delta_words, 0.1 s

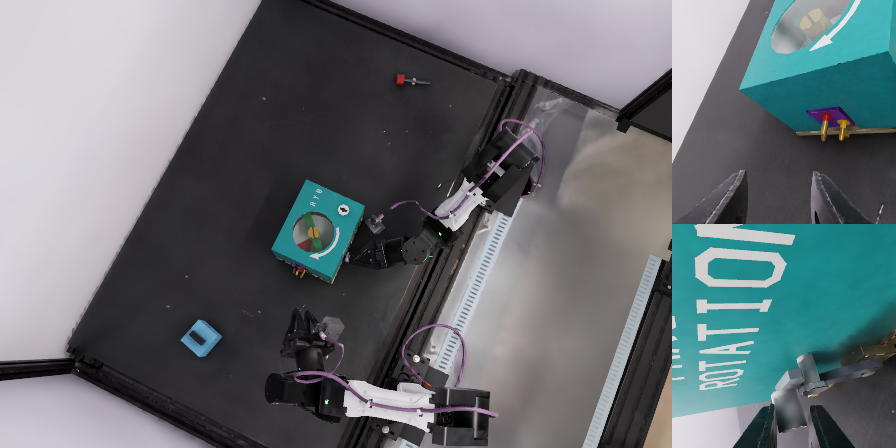R 53 1314 205, -92 37 -15, 34 92 19, 13. L -69 1210 67, -18 37 91, 78 62 -10, 27. Camera 1369, 0 98 22, 100 0 0

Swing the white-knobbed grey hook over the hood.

R left 2 up 3 away 5 tipnear 3 tipleft 2 close 7 L right 0 tipaway 0 close 1
